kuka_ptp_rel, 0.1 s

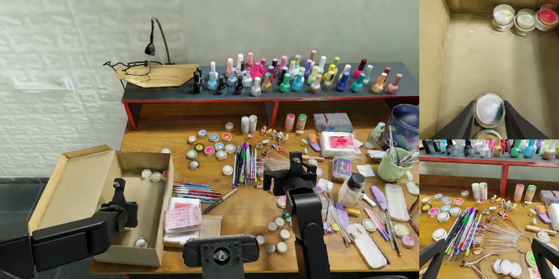R joints -4 6 -1 -121 -5 -1 53, 446 -227 158, 95 1 -32, 1 -100 1, 99. L joints 57 -56 -95 117 89 55 -13, 420 247 33, 64 -10 -76, -14 -99 2, 33. Camera -42 19 855, 66 -4 -75, -9 -100 -2

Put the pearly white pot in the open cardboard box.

R: GRIP(98.6)
L: PTP_REL {A1 0.06, A2 0.04, A3 0.01, A4 0.07, A5 0.00, A6 0.09, A7 -0.07}
L: GRIP(0.0)
